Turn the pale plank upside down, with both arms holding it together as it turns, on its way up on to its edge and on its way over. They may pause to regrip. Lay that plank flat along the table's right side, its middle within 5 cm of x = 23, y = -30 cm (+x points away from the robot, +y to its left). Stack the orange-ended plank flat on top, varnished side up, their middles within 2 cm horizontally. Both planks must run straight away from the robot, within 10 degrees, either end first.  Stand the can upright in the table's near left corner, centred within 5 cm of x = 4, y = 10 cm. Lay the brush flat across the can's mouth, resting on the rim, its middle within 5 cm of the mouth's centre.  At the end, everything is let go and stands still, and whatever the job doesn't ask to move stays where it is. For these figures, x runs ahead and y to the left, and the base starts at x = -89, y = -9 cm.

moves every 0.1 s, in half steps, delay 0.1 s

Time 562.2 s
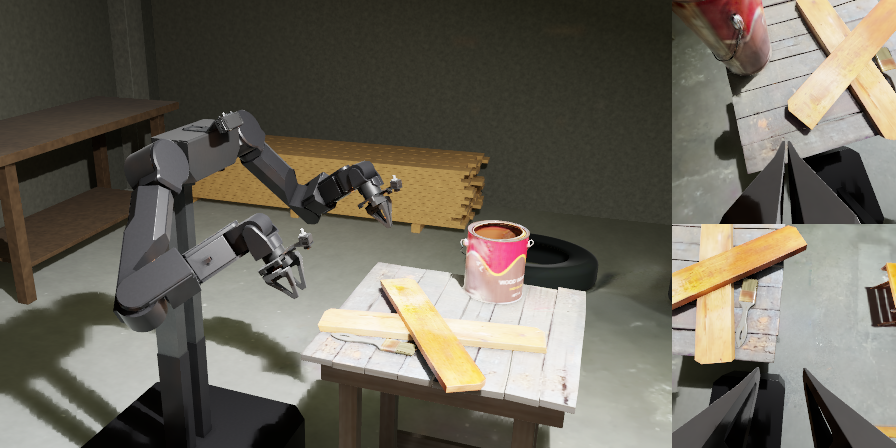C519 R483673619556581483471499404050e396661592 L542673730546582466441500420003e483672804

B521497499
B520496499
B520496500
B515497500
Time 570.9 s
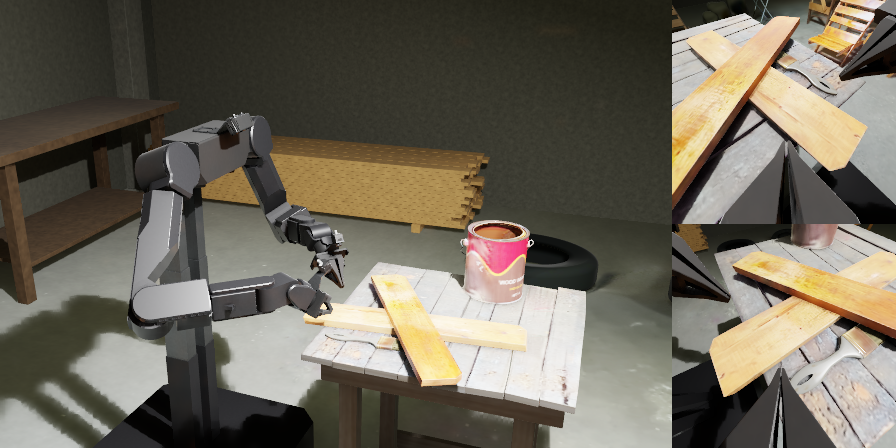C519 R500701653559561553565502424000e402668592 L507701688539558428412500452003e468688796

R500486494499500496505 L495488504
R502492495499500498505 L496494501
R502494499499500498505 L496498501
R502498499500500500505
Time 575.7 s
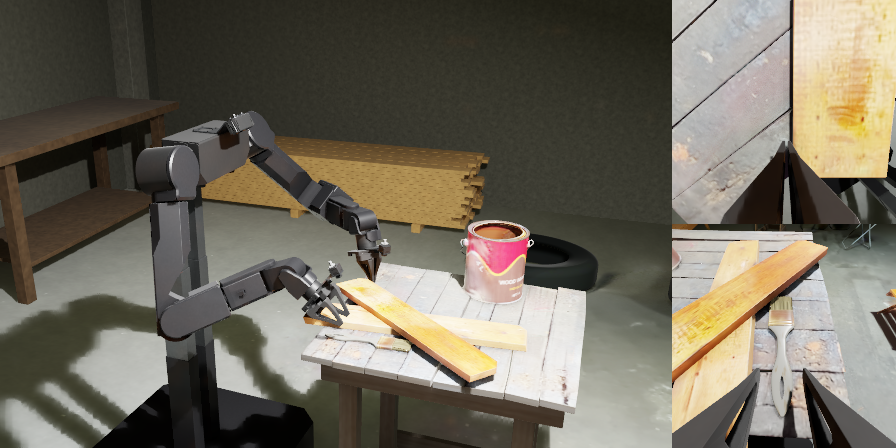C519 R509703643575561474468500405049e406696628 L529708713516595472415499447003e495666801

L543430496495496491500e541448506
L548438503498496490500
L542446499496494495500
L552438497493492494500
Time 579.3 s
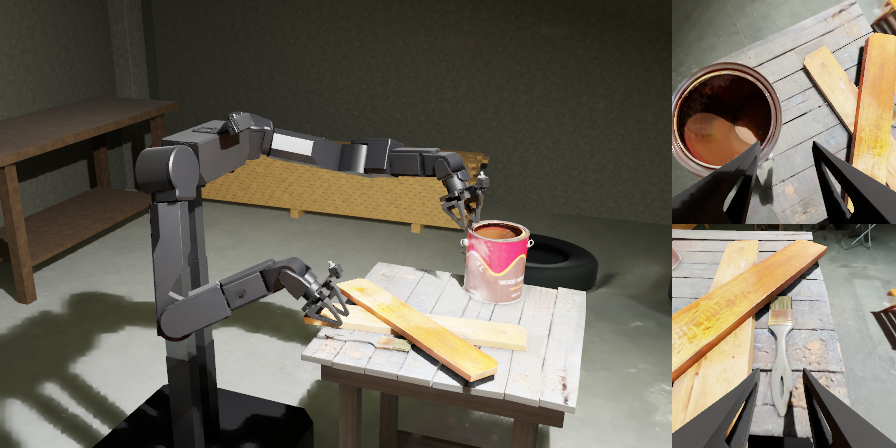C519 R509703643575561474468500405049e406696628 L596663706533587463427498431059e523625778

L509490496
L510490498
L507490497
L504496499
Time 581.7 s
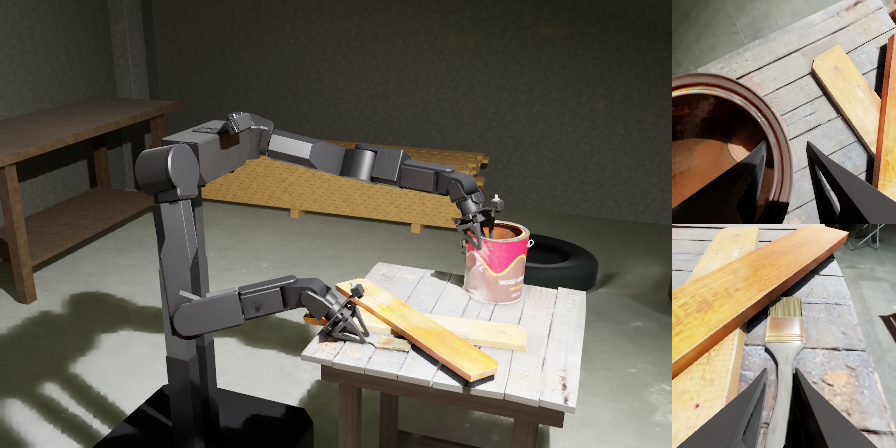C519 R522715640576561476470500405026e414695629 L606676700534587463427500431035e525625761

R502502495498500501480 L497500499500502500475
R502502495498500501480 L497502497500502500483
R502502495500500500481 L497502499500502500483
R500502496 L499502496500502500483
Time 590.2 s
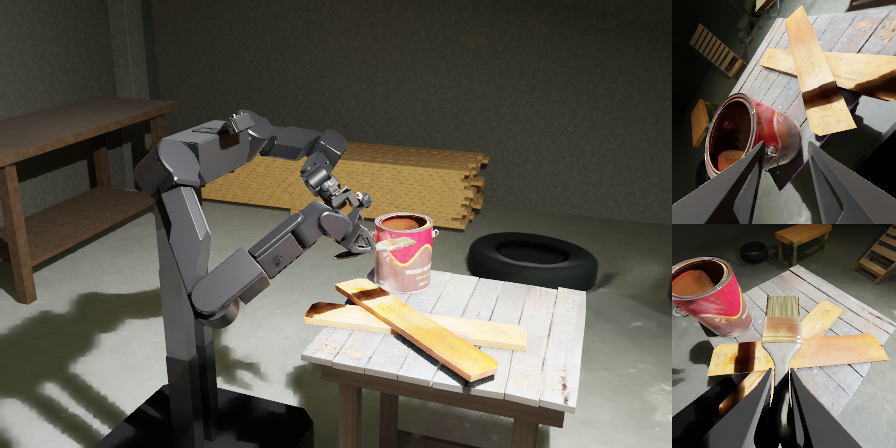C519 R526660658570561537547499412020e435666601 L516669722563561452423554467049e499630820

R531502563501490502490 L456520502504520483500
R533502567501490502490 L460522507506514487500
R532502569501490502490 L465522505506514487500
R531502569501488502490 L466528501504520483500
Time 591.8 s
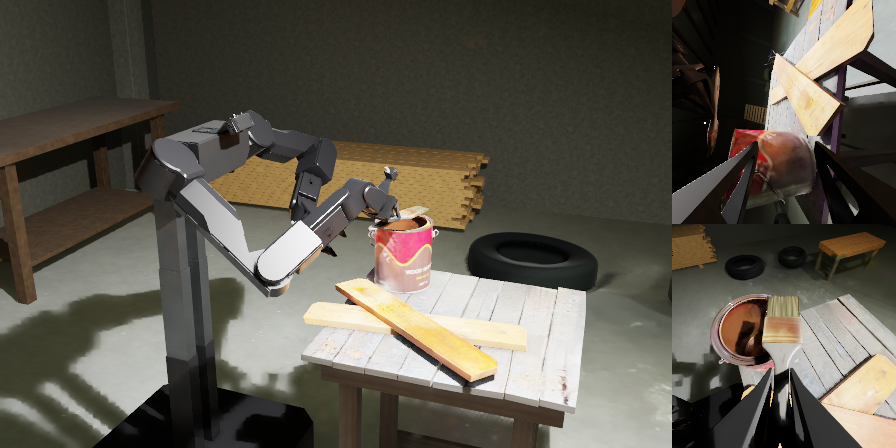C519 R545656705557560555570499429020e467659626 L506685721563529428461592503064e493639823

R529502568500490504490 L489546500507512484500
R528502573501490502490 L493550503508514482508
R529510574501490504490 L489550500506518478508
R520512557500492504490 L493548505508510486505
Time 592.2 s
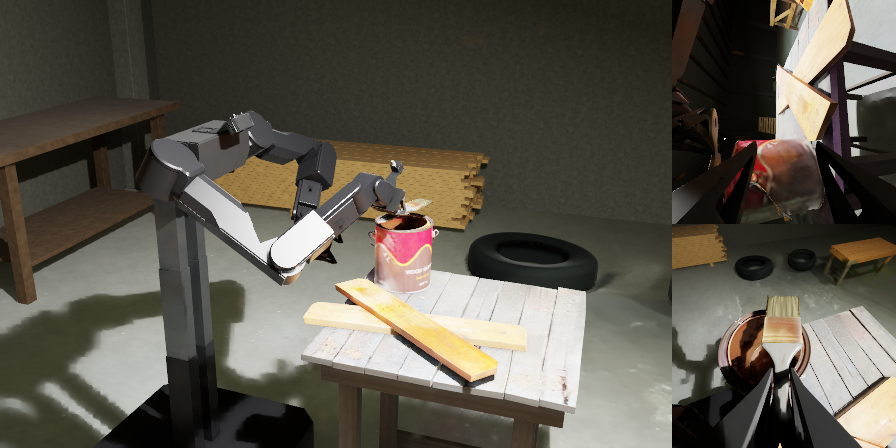C519 R549655717553560560576498435020e474654634 L504690720558521421478597509069e493642822

R517516549500494504490e524474529 L496552500508510488500
R517524543501494502490e520474524 L496550489507514484500
R515532533 L504556483505508492500
R506532526 L508550482e496538480
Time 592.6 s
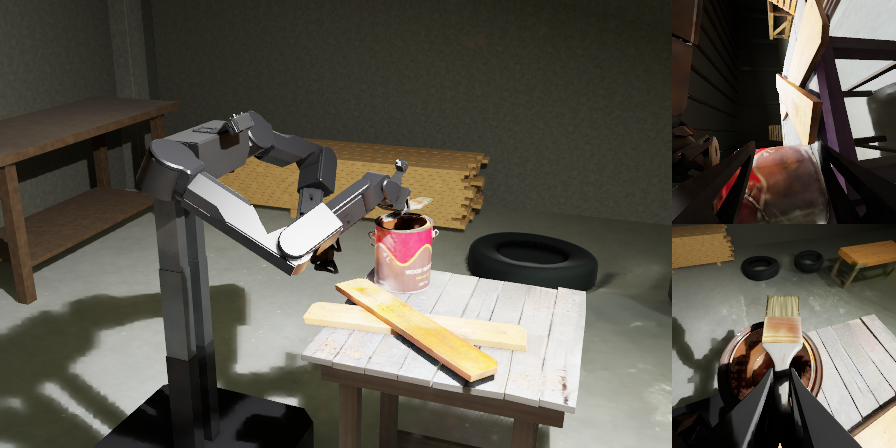C519 R553658725550560562579498438020e478650639 L505697718554517417490599514071e493646820

R503528518 L506540483e496534484
R501528514 L506530487
R499526515e506492504 L505520492
R498528516e506492504 L501512497
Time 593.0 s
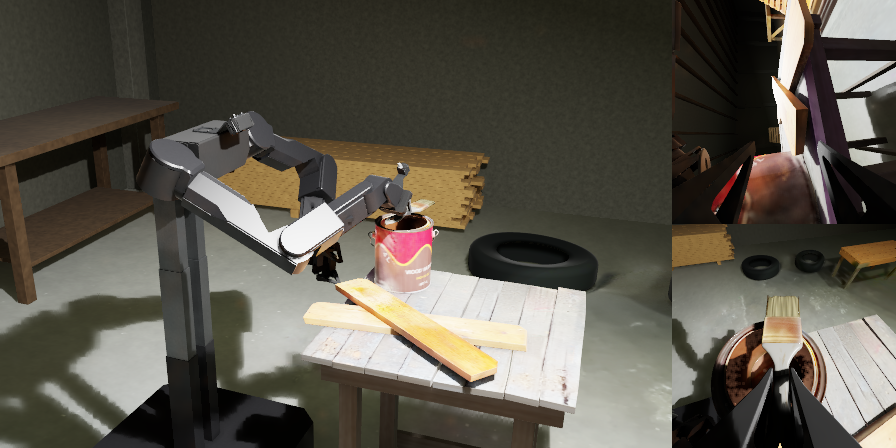C519 R553660726550560563579499439020e478649640 L506703715552517417491598515071e493651816

R498530507 L498508501
R506522498 L498506501
R507524495 L498506501
R505530496 L498506501
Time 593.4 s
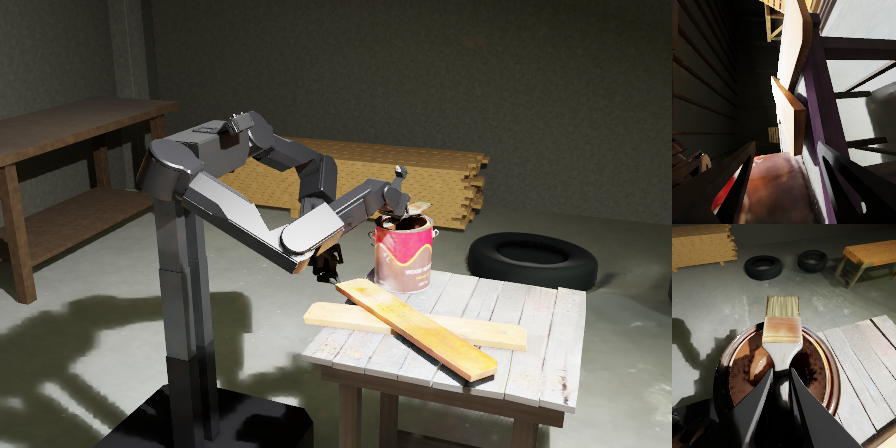C519 R552662729549560564580499440020e479649640 L506704715553518417491598515071e494651816

R505532496e501496497 L498506501
R504528494e501496497 L496506500
R505524490 L497502499
R509510490
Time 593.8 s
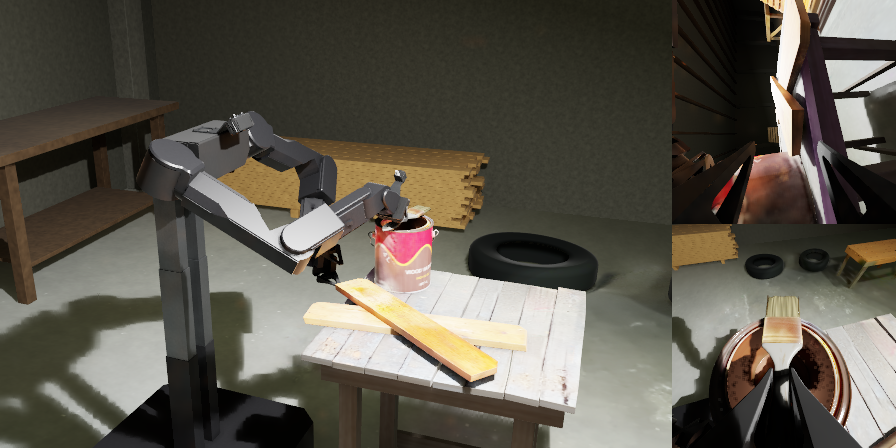C519 R552666730548560564580499440020e479648640 L506704715553518417490598515071e493652816

R510508492
R510506492
R506504493
R503502497
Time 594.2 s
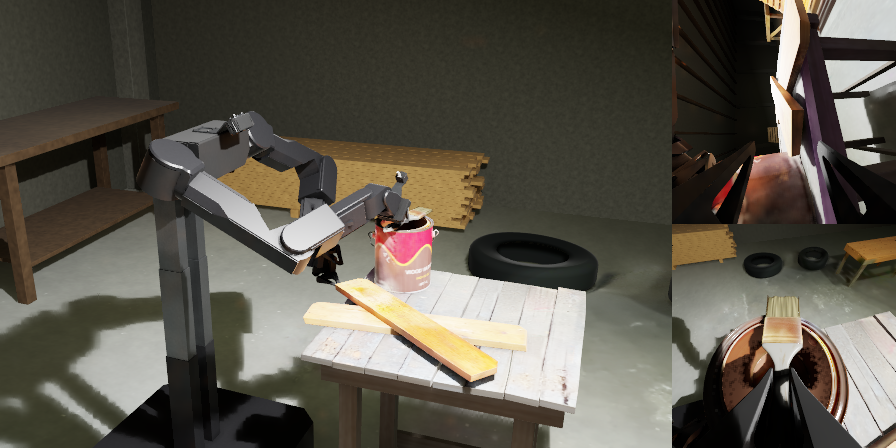C519 R552667729548561563580500440020e479648640 L506704715553518417490598515071e493652816

hold
hold
R502502499500500500526 L505500492
R502502499500500500526 L512502480
R500502500500500500523 L517500472
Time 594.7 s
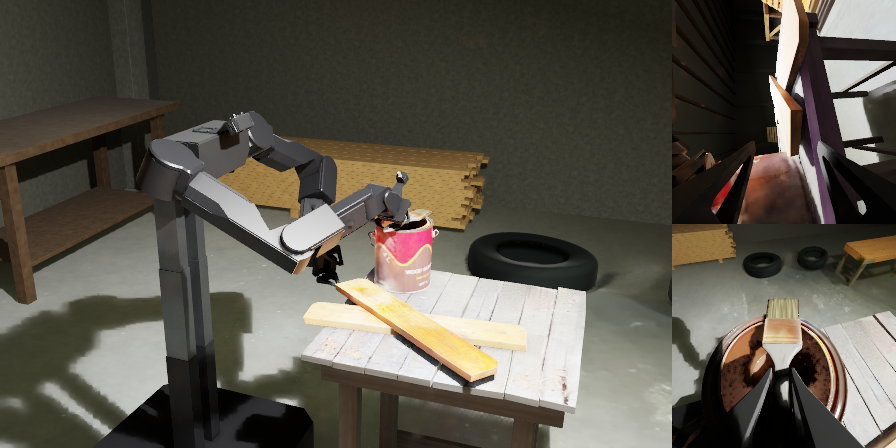C519 R553667729548561563579500439031e479648640 L506705714553519417489598515071e494652815

R498500501500498500506 L520500473
Re504486494 L527496475
Re506484493 L531494475500498494500
R485486478 L528496474500498494500
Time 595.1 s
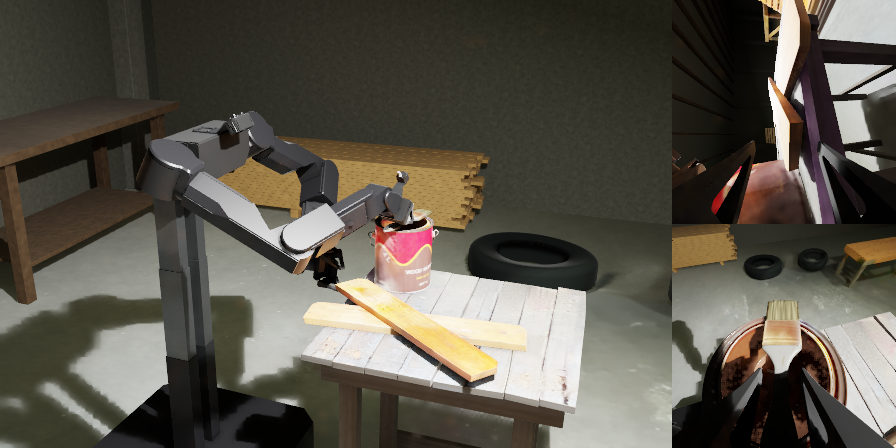C519 R553666729548560563580500440044e479648639 L507706710552520417488598516071e495655812

R468470461 L525496475
R466464468 L521496483
R461464470502498493500 L520486490
R451470468497498493500 L517482495
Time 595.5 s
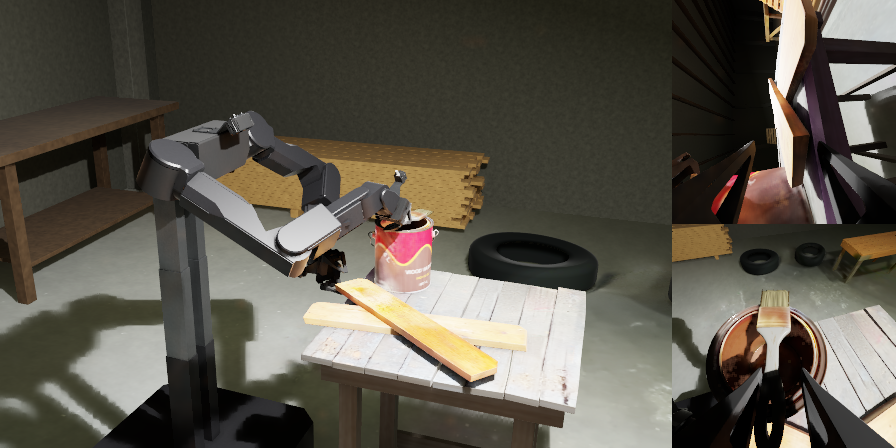C519 R550663720549563560578499438044e477647632 L509707706552519417489598516071e496656809

R451474468497496493500 L513476495
R452490461496498491500 L509474496
R445500459494498490500 L506470493
R434508453491496488500 L507468495
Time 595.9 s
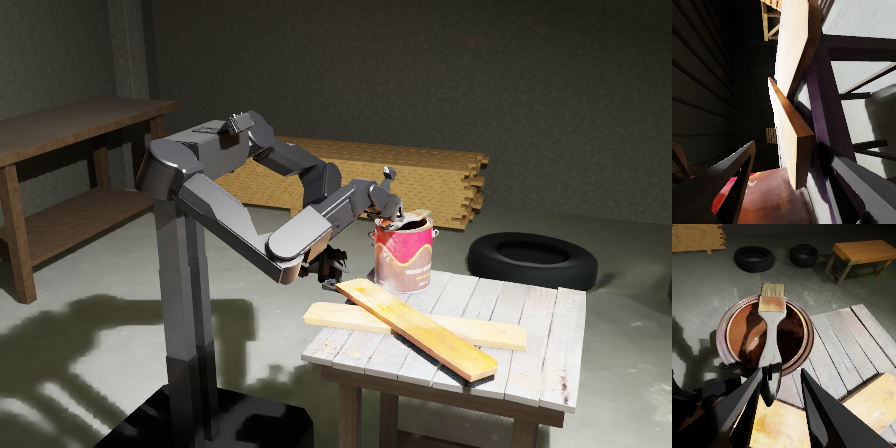C519 R543660711554563557577491437044e472647623 L510706705553520417489598517071e497656809

R454506475495496493500 L507472497
R453506480495496493500 L517478493
R447508474493498492500 L527482487
R433514455490498491500 L536482484
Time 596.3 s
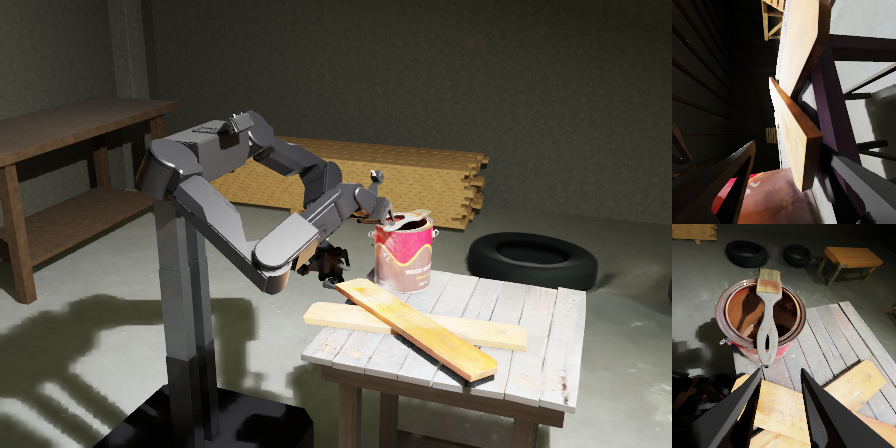C519 R537659702559562552575482437044e465648614 L511704704553520417488598516071e498655809

R452516470494496496500 L527488487
R450512477494496496500 L530492488
R446510472493496492500 L533492485
R434514457490496491500e441516454 L543490483
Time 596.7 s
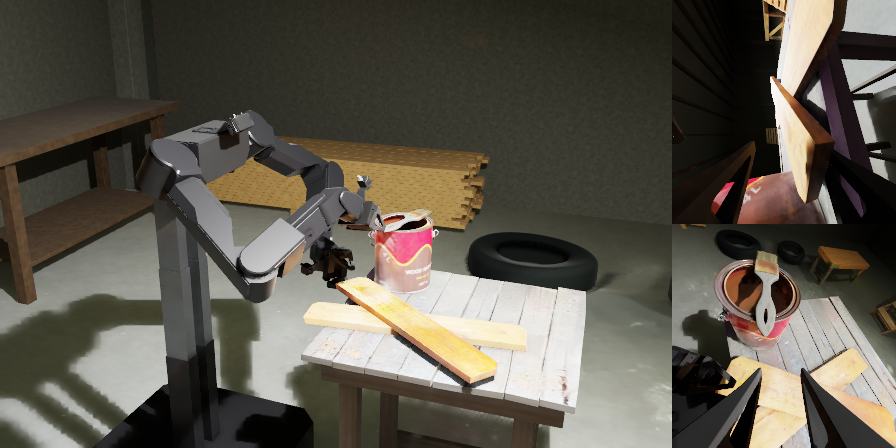C519 R530660693563562547573473437044e458649606 L514703703552520417488598516071e499654808

R452516470494498496500e456516470 L534490487
R453508480496498495500 L523490493
R449500468494498490500 L514490497
R438506451492498490500 L514490497
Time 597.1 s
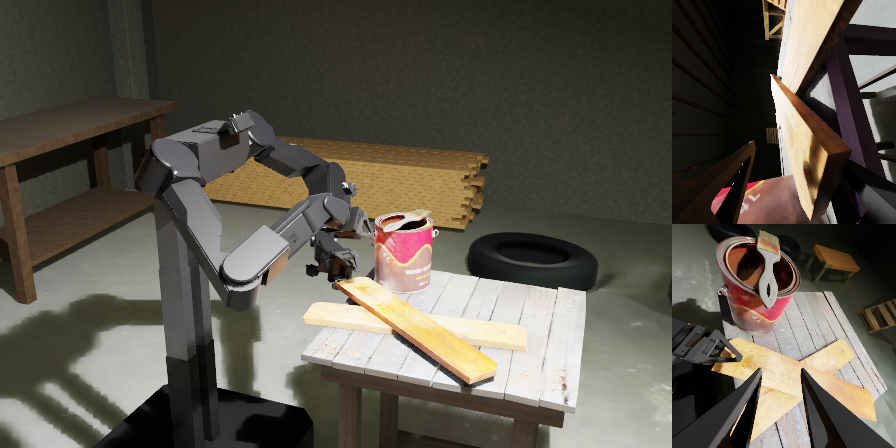C519 R522663684567561542570465439044e450651600 L518704701553520417489598516071e500655806

R455510468494498496500 L514490497
R456504476495496493500 L510492498
R450502472494496490500 L506494498
R436510452491498493500
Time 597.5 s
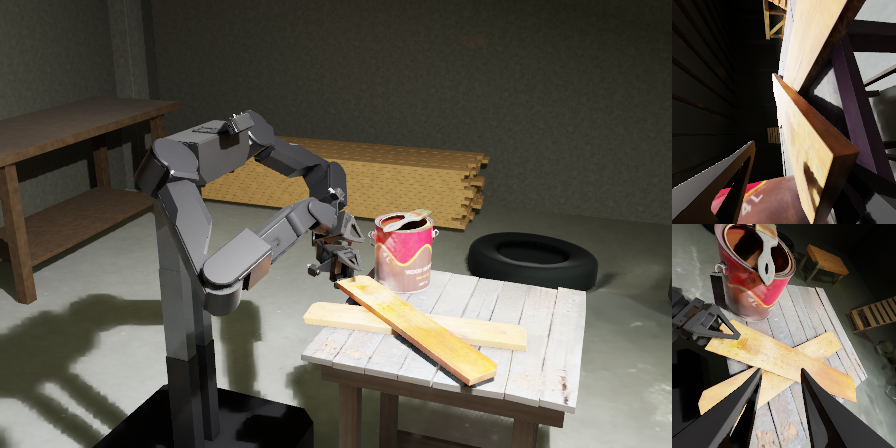C519 R516663675572559537567456440044e440649592 L519703701553519417490598516071e500654806

R456508470494498496500
R456502476495498493500e447504480 L500498500497500499482
R450504472494498491500e435502476 L499496503494500496482
R437512454493500492500 L497498503494500496490e488512507
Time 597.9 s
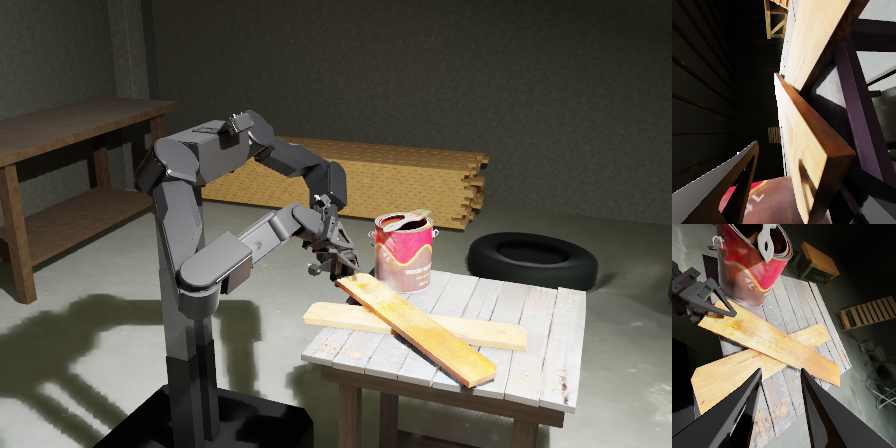C519 R509664666576557532563448443044e429648586 L520702701553517417491599514058e500654806

R456506470494498496500 L495506504
R455508479495498493500 L491506505496500500479
R448510477490498487500 L487504505493500498479
R442522471491500493500 L487504505496500500489
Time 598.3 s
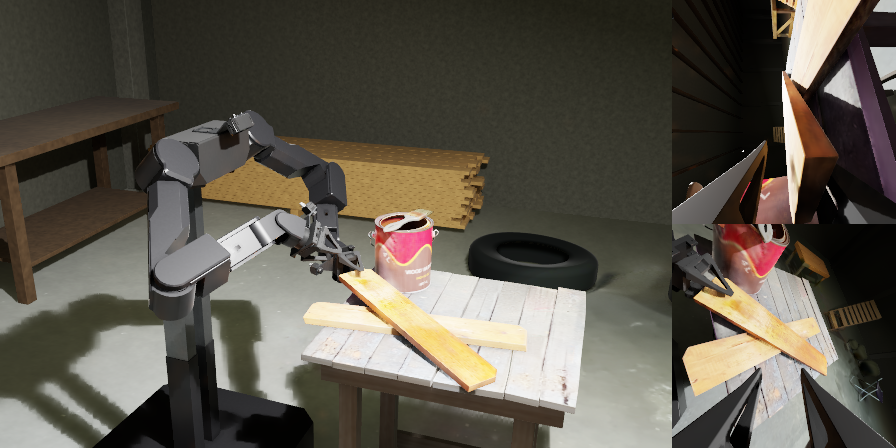C519 R502665657581553526558439446044e417646582 L521700701554512417494599511037e499655807

R443530481488500492500 L487508505498500501470
R443534497483498485500 L490504502498500501469
R432558518482498486500 L490504502499502503482
R436568527482500486500 L490504502499502503484
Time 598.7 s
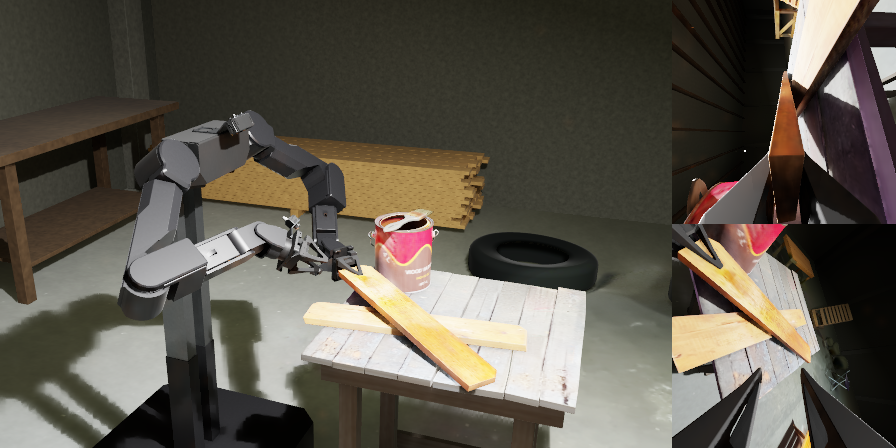C519 R494669650589544515546424454044e405646580 L520700701554511417495599509017e499656807

R442576549484498487500 L493504503498500501484
R450574554483500485500e474584543 L493504503499500503484
R467556552496498495500e486566536 L494502500
R470562544494500496500 L496478500491500495490
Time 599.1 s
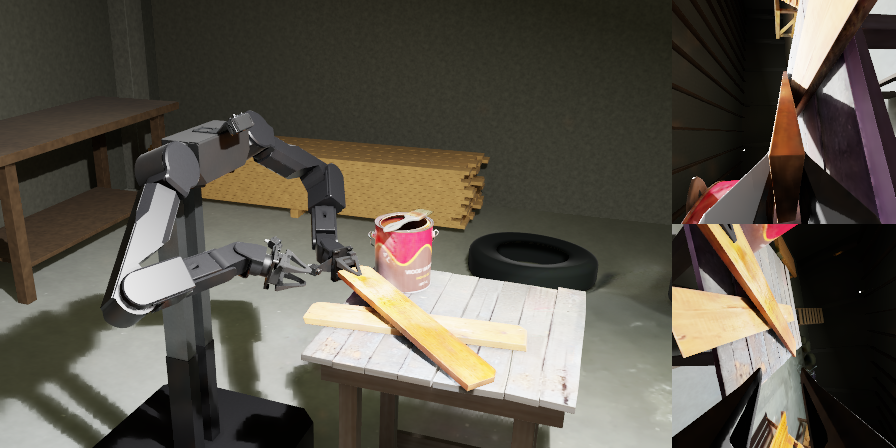C519 R485680654595532506532411468044e398656585 L520701701554511417494599509017e498656807

R473558536483502483500 L498458501485500489490
R469568542 L499458498484500491490
R467572543493500498500 L507442495481500490490
R471556535482504481500 L509426496477500485490
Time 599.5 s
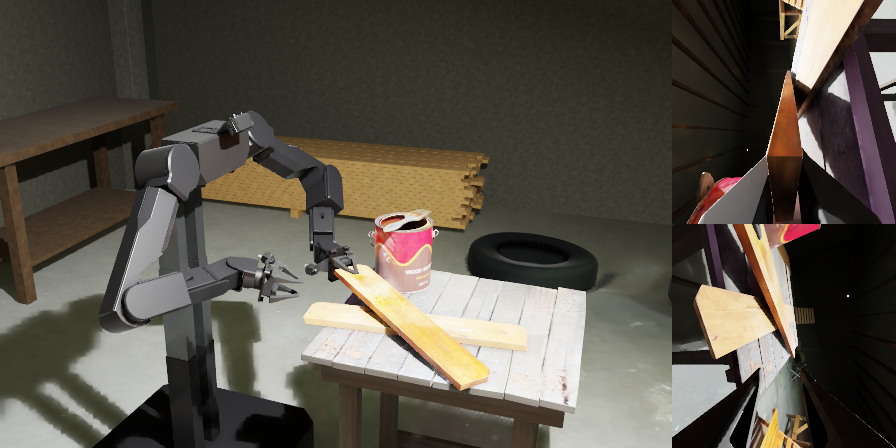C519 R481687658598521500521405478044e395666591 L518699702554506416497600505018e497657807

R470568540492500497500 L507434495480502486490
R470576544490500497505 L505456496487500494490
R471560535481502484505 L500472496492500497490
R473564536491502495500 L498474494492502497490
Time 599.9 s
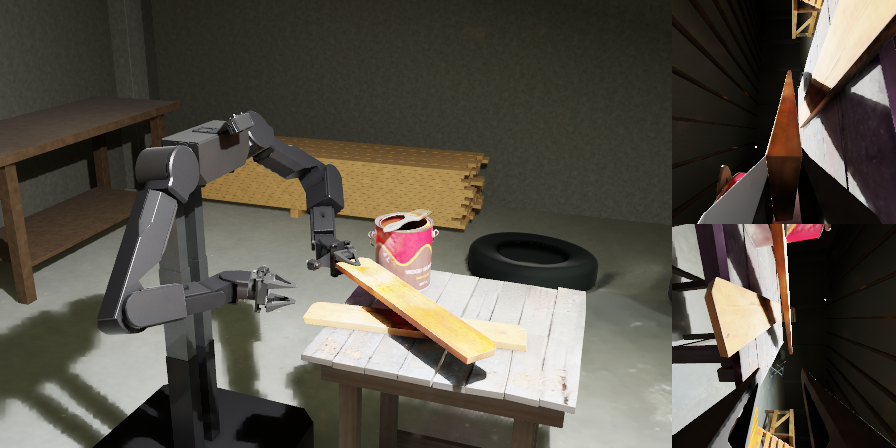C519 R477694662600507495506401491047e393673597 L519694702555497416502600498018e497657808

R483570545493500498500 L498472494492502497490
R496556545490502491500 L500472496492502497490
R497556546495500498500 L500474496493502498490
R502548544 L500476496
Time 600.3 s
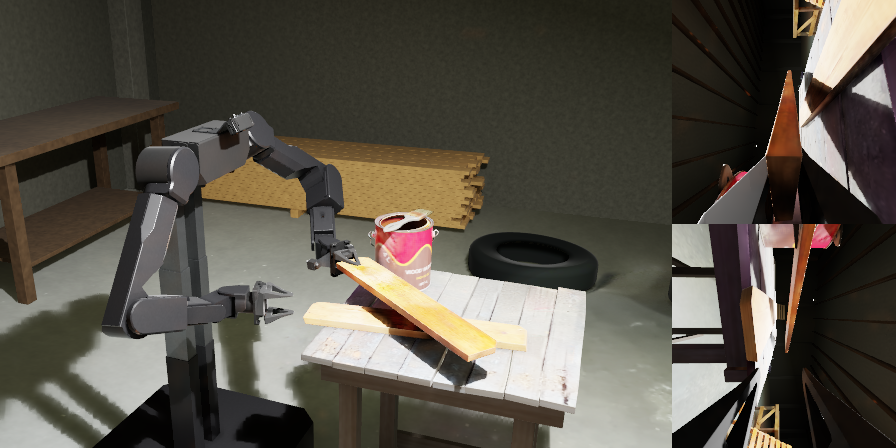C519 R475704667600499492499400500048e392681604 L519693702555496416502600497018e497657808

R509534535e505528535 L500482496
R515528539e508530538 L500488496
R514520535 L503492497
R511516528 L504494499
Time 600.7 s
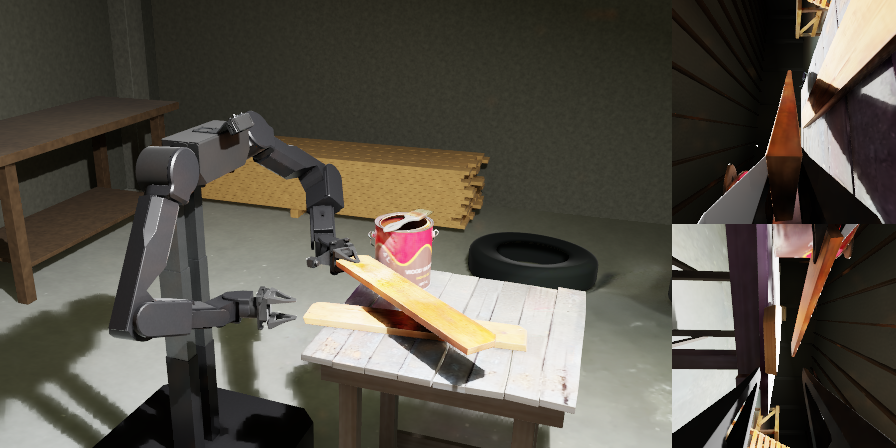C519 R477710672600500493500400501048e394685610 L519691702554495416502600495018e497657808

R511514522 L502496499
R511510523
R511510523
R511508523
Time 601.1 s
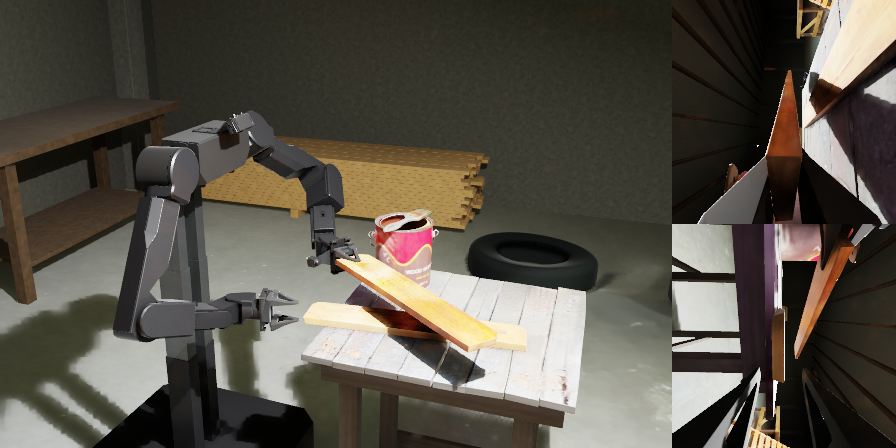C519 R478712674600501492501400501048e395687612 L519690702554494416503600495018e497656808

R513508523502500499500
R510504520
R508500516
R506498510
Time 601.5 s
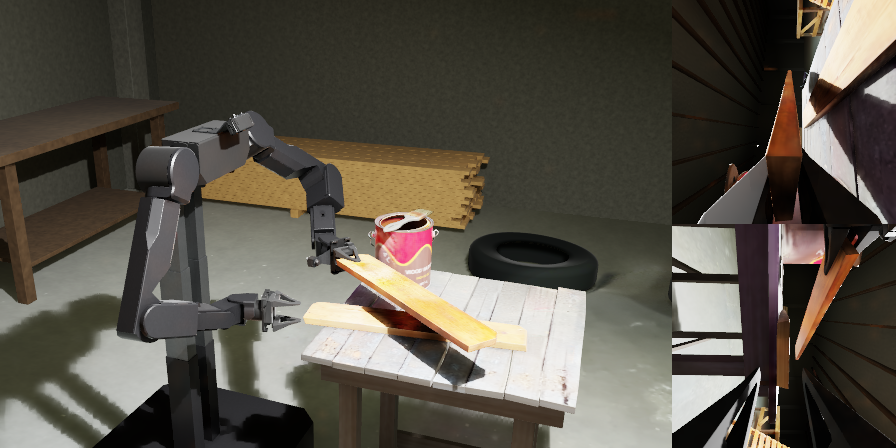C519 R479714676600500492501400502048e396689615 L519690702554494416503600495018e497656808

R506498510
R506498510
R506498509
R504498505
hold
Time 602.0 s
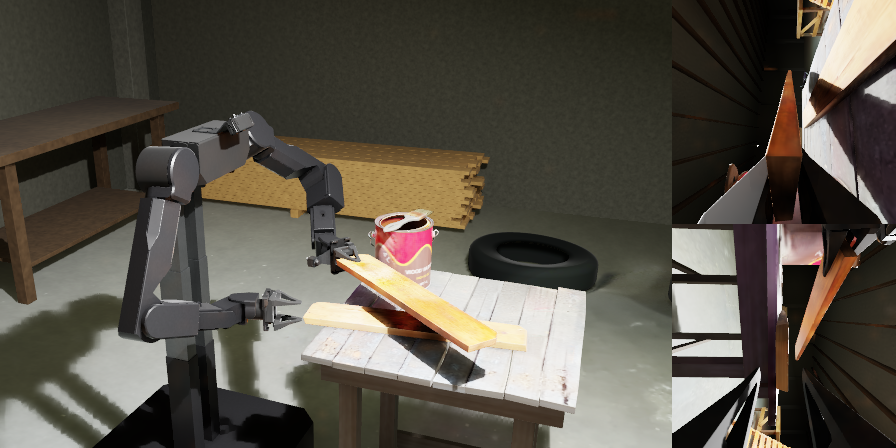C519 R480714677600500492500400501048e397689615 L519690702554494416503600495018e497656808

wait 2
R527500492
R555500481
R550494480
R543496483
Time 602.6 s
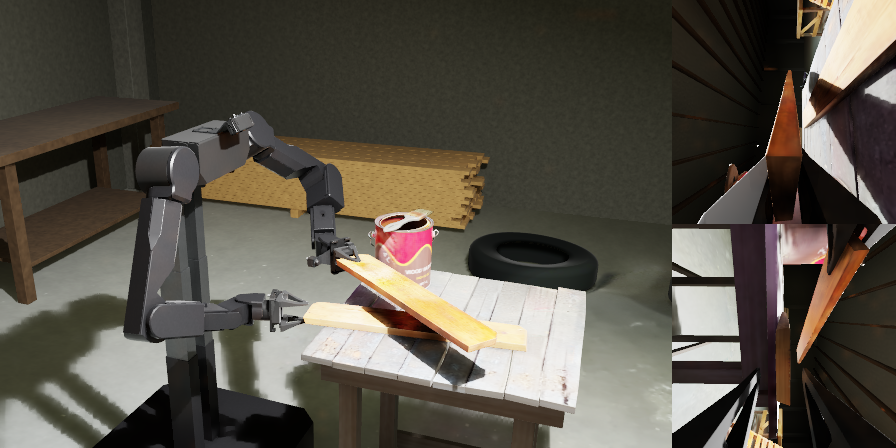C519 R486713675600500493500400500048e400689615 L519690702554494416503600495018e497656808

R539504489
R548502490
R549496489
R526500494
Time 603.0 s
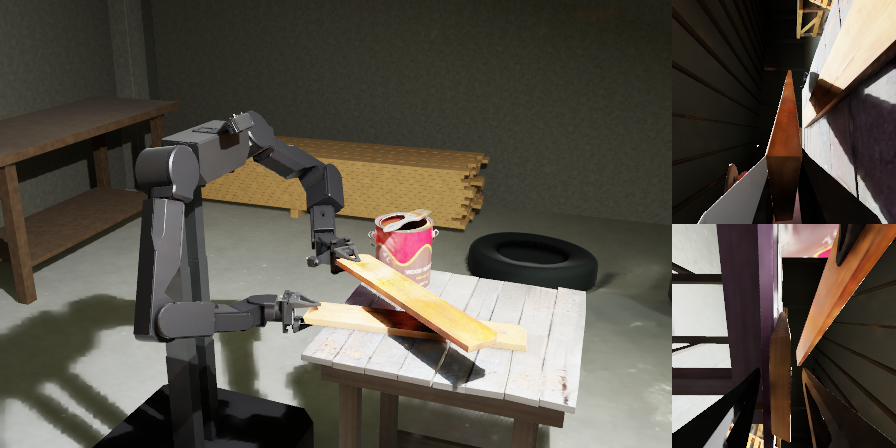C519 R494713673600500493500400500048e405689615 L519690702554494416503600495018e497656808

R507502497
R499504496
R499502496
R499502496500500500460
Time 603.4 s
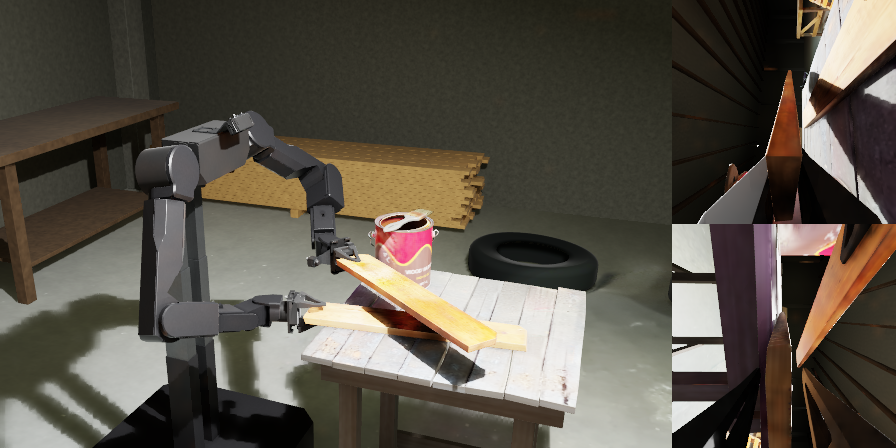C519 R496713673600500493500400500048e407689616 L519690702554494416503600495018e497656808

R499502498500500500460
R499502496500500500465
R499500496500500500482
R499500496500500500482
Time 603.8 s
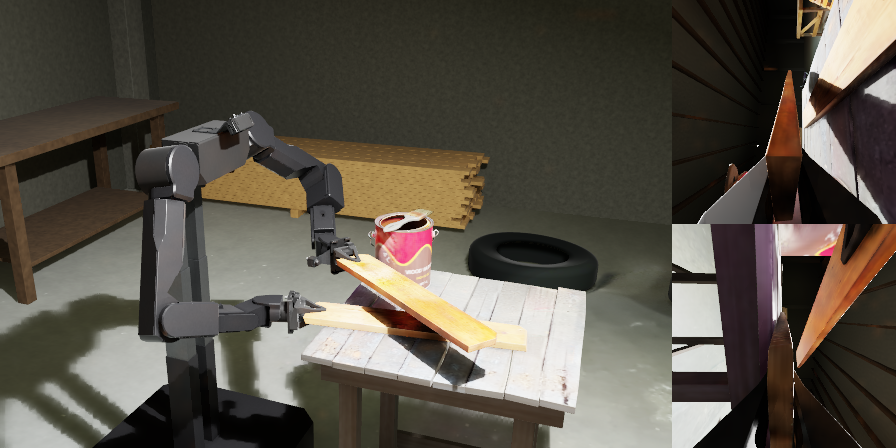C519 R496713673600500493500400501019e407689615 L519690702554494416503600495018e497656808

R499500496500500500482
R494478485500500494490
R490454474497500488490
R484446459497500486490 L488502492500488500490
R481434456498500484490 L477504485500474500490
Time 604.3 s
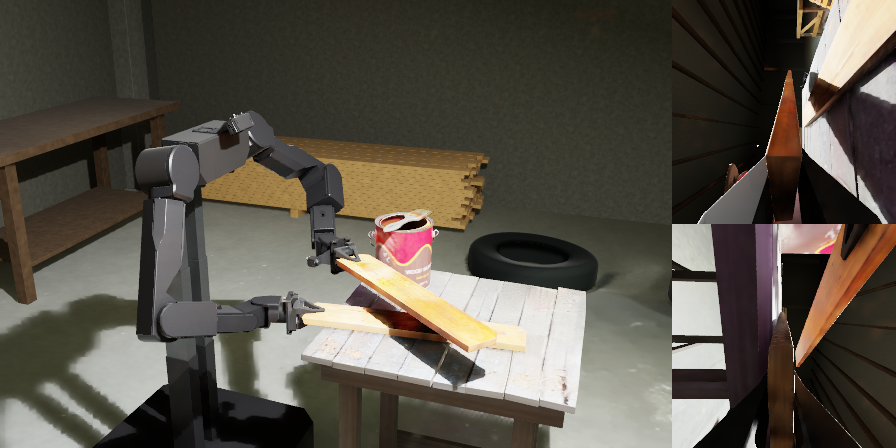C519 R495713670600499493499400502019e405688613 L519690702556494417504600495018e497657808

R481438456500500485490 L461506477497472503490
R478444459503500486490 L445508470497476503490
R475454454505502490490e462474468 L442510471498478505490
R474458450503502492490e460472468 L451508474498474505490
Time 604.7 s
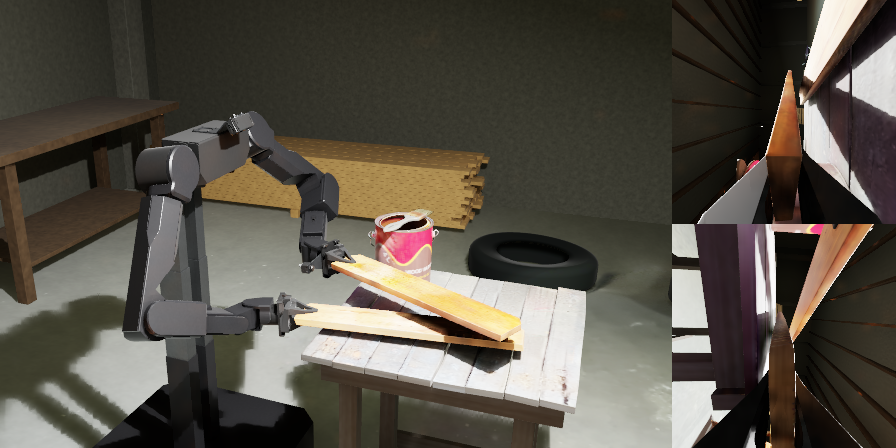C519 R490708661600496491496400504020e400683606 L515691699572494431506600497018e495665803

R473458448503502492490 L459508477499472503490
R476456449503502490490 L456508474497474503490
R478456449503502490490 L451508474498474501490
R477458451503500490490 L452510476499474503490
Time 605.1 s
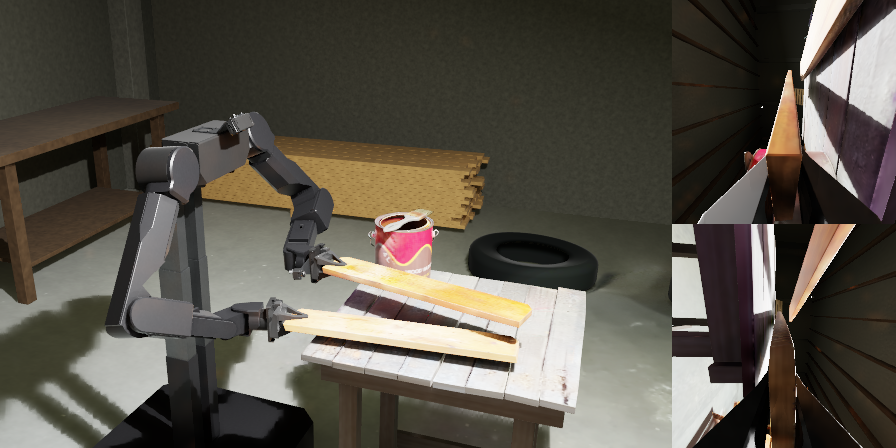C519 R485707650599496489496400504020e393677600 L509691696585493448506600497018e490675794

R474452450503498490490 L457520478499474503490e432570458
R472444451502498489490 L460526481501476502490e419572463
R472426455501494487490 L474556489503482503490
R474412461500492485490 L483588496510490505490
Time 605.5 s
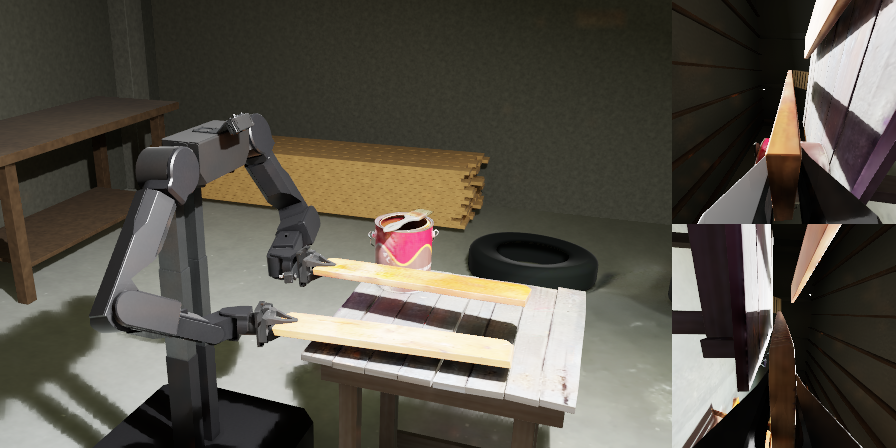C519 R479704640599494489495400504020e388669594 L502690692593491464507600493018e480687786

R478418472500492485490 L494582502513494499490e445530498
R482420477500492485490 L492574501511496502490e440530500
R483424483501490487490 L488566503507496506490
R482426486501490487490 L488566503510498505490
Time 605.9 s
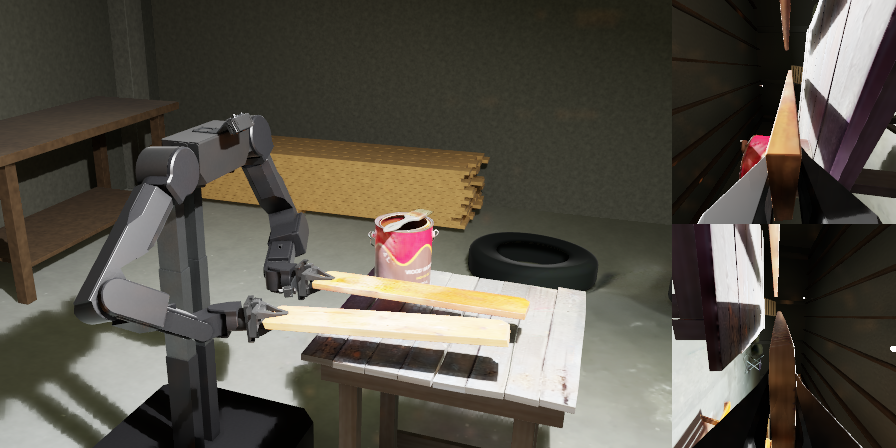C519 R474695633599490493490401505020e384660588 L502700692594492467506600494018e472692785

R486432486501492487490 L495554504510498503490
R492442490502494489490 L491546499508500503490e465516499
R495450498503494490490 L489538498508500503490e461516500
R499458503503496490490 L486538503508498503490
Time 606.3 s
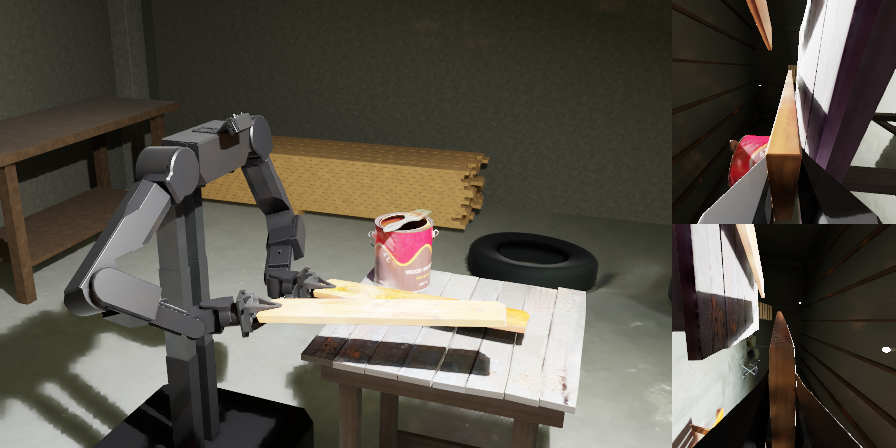C519 R471689630599487497487401506020e381653585 L503706692594493467505600495018e469693784

R501464504503498490490 L486542503509500505490
R502466506503498492490 L490538502508500503490
R503466507503498492490 L490538502509500505490
R502466506503498490490 L487540501509500505490
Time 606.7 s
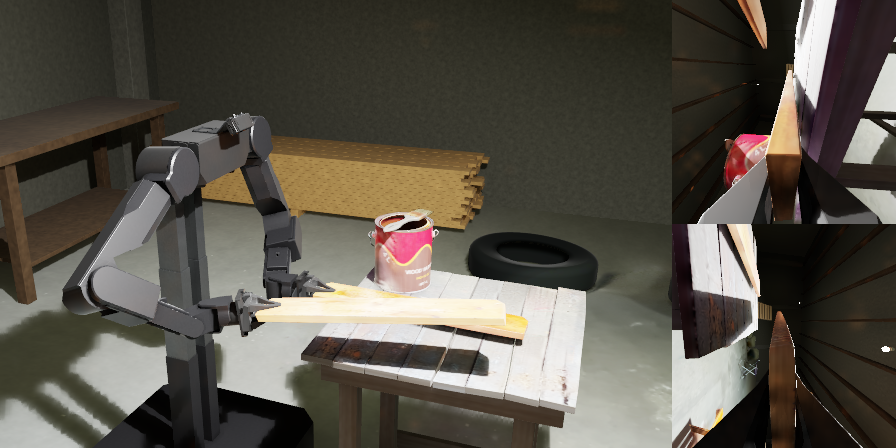C519 R470688629599487497487401505020e381652584 L502709692594495467504600496018e467694784

R502466506503498490490 L487540499507500506490e473512498
R502474506502498493490 L485534500506500504490e473510498
R501486504 L484528502508498503490
R501492502 L486524501507500502490
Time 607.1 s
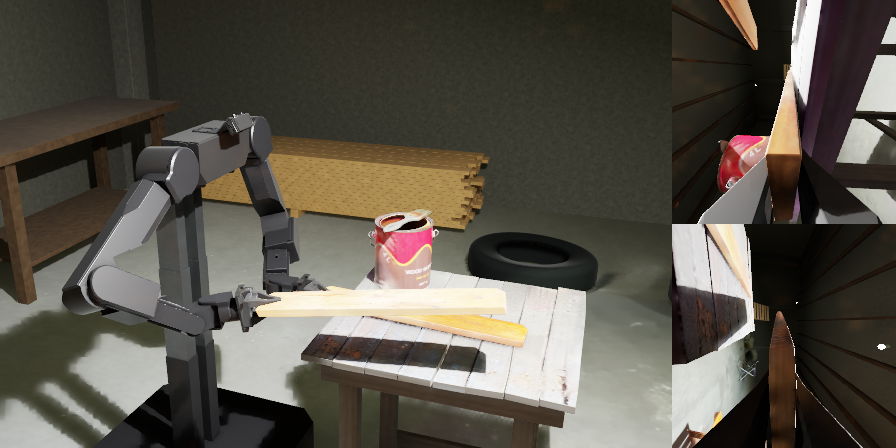C519 R471684630599484498484401504020e381651584 L502711692594497467502600496018e465695784

R502494499 L486524501507500502490
R502494499 L486524501507500502490
L486522501507500502490
L487520501506500504490
